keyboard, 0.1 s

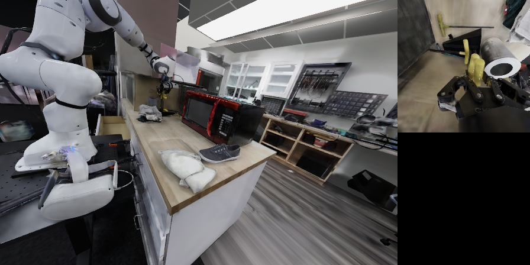R -333 133 1127, -25 89 37, -71 9 -70, 45. Camera 317, 7 36 93, 98 -19 0

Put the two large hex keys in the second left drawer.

> x40
